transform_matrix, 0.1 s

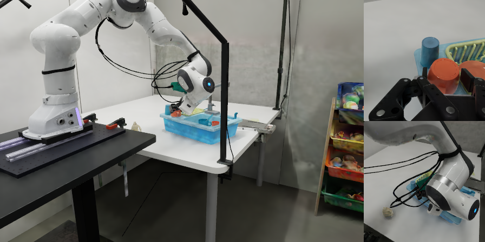R 543 -200 131, 43 74 -51, 86 -50 0, 59. Camera -643 -901 468, 84 47 -28, 49 -87 0
matrix: 0.259 0.864 0.432 0.543 0.443 -0.504 0.742 -0.200 0.858 -0.001 -0.513 0.131; gripper: 0.059

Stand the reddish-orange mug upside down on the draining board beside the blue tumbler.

matrix: 0.261 0.864 0.431 0.542 0.444 -0.504 0.741 -0.201 0.857 -0.002 -0.515 0.144; gripper: 0.067
